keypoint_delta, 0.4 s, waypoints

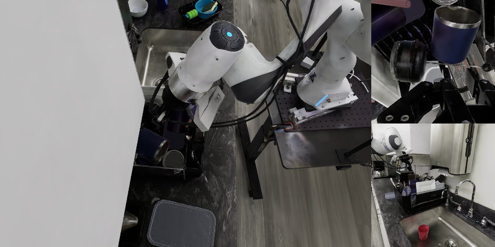R -83 629 337, -47 88 -3, -41 -25 -88, 26. Camera 926, 0 89 46, 100 0 0

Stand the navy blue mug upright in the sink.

R523557420463482502455465502
